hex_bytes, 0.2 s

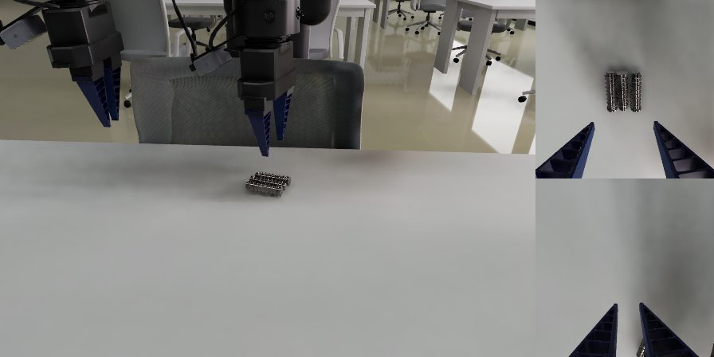R -223 200 555, 0 100 1, 11 -1 99, 24. L 7 248 581, 0 100 0, 36 0 93, 63. Camera 327, 0 47 88, 100 -1 0

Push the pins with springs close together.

800800800800800800C567F58027C180080080062A
